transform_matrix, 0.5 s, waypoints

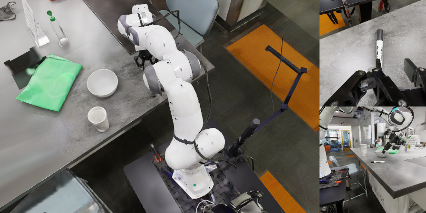R 535 -82 100, -56 22 -80, 34 94 2, 43. Camera -211 289 1305, 39 -23 -89, -52 -85 -1
matrix: -0.755 0.339 -0.561 0.535 0.259 0.941 0.219 -0.082 0.602 0.020 -0.798 0.100; gripper: 0.043

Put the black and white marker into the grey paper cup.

matrix: -0.689 0.431 -0.583 0.554 0.327 0.902 0.282 -0.121 0.647 0.003 -0.762 0.088; gripper: 0.042
